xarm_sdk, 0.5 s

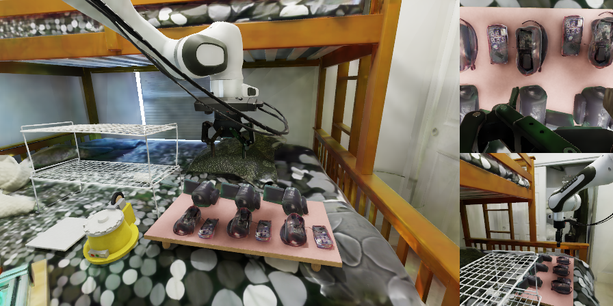R 589 37 300, 0 -1 -100, -64 76 0, 88. Camera 217 -471 509, 57 77 -30, 80 -60 -2
arm.set_servo_cartesian([589.0, 36.6, 299.7, -179.8, -0.5, -139.9])
arm.set_gripper_position(850)

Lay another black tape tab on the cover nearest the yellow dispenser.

finish()
